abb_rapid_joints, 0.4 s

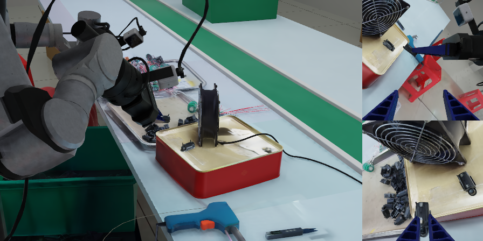R joints -24 -36 46 -128 -9 65 -9, 385 -19 130, 67 39 -64, -2 -84 -54, 11. L joints -12 37 1 -81 116 81 134, 346 137 175, 19 -97 -17, -62 -25 74, 52. Camera 61 -1053 603, 31 86 -41, 94 -34 0
T_ROB_R: MoveAbsJ [-24.5,-35.8,45.6,-127.6,-9.3,65.0,-9.0], vmax, fine, tool0;
T_ROB_R: g_MoveTo 11.4;
T_ROB_L: MoveAbsJ [-12.0,36.8,1.0,-81.4,115.8,80.6,134.1], vmax, fine, tool0;
T_ROB_L: g_MoveTo 51.9;

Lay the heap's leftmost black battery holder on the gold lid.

T_ROB_R: MoveAbsJ [-30.3,-31.7,57.0,-116.6,7.4,66.4,-22.5], vmax, fine, tool0;
T_ROB_R: g_MoveTo 0.0;
T_ROB_L: MoveAbsJ [-12.0,36.5,1.3,-81.4,115.7,80.7,133.9], vmax, fine, tool0;
T_ROB_L: g_MoveTo 53.1;
